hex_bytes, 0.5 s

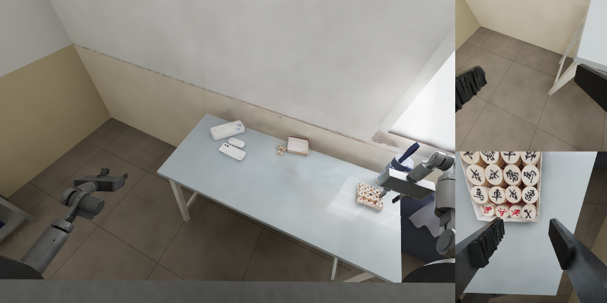R 758 908 477, 0 100 0, 90 0 -43, 50. L -527 877 570, 2 68 74, 100 1 -4, 96. Base. Camera 1008, 1 77 64, 100 -1 0

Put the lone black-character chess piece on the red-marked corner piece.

8098007588028077F87A3800800800800800800000800800800
